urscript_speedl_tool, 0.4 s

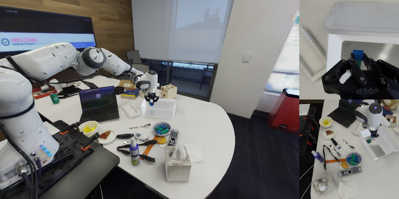R 8 546 992, -1 94 34, 99 6 -12, 30. Camera 654, -1 46 89, 100 2 0

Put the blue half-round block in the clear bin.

speedl(in_tool([-0.023, 0.005, 0.056, 0.00, 0.00, 0.00]), a=5)
rq_move(254)
